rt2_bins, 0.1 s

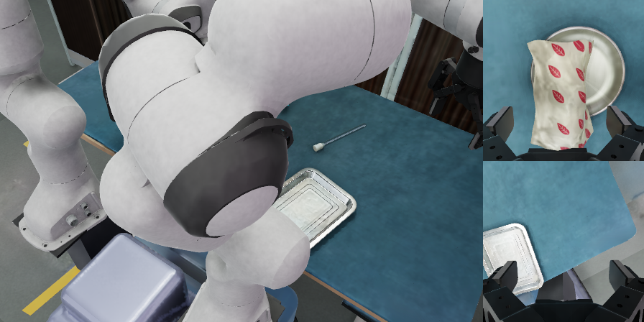R 338 -469 399, 0 -1 -100, -49 -87 0, 85. L 448 183 110, 0 0 -100, -99 12 0, 85. Camera -306 -473 909, 55 38 -75, 57 -82 0

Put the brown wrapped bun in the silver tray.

0 128 128 128 128 128 128 1 128 128 127 128 128 128 0
